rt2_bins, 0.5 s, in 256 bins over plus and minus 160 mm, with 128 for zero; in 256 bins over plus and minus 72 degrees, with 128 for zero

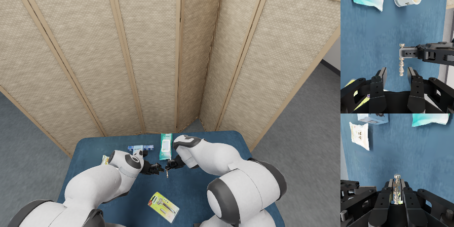R 354 -38 155, -3 67 -74, 1 -74 -67, 11. L 323 21 180, 1 -69 -73, 0 -73 69, 38. Camera -69 -28 1145, 67 -4 -74, -8 -100 -1

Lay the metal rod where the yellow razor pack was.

0 128 128 128 128 128 128 255 128 128 128 128 128 128 141
